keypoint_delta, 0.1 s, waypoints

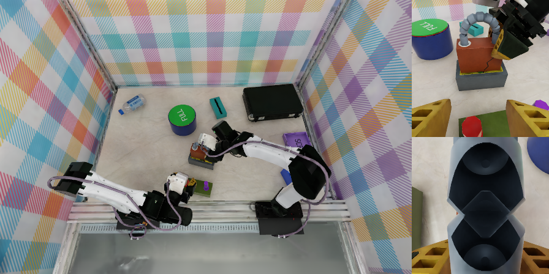R 1 852 410, -56 81 18, 28 -2 96, 40. L -92 813 277, 37 34 86, 92 0 -40, 51. Camera 967, -1 87 50, 100 1 0

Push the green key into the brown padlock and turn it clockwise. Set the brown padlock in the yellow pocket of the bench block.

R502500496511499537489502460 L500500500505500499496500502
